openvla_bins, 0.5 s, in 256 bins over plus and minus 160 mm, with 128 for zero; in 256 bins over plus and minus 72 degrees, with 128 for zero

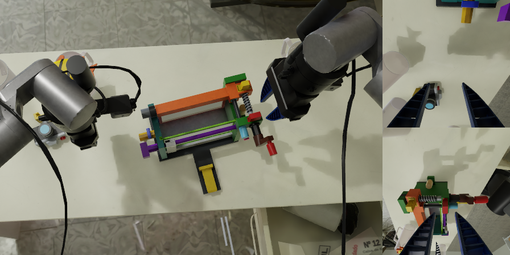R 157 -42 968, -25 33 91, 26 93 -27, 34. L -234 4 1051, -2 24 97, 32 92 -22, 55. Camera 1125, 0 -28 -96

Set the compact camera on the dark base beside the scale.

128 128 128 128 128 128 87 53 124 149 129 127 125 139
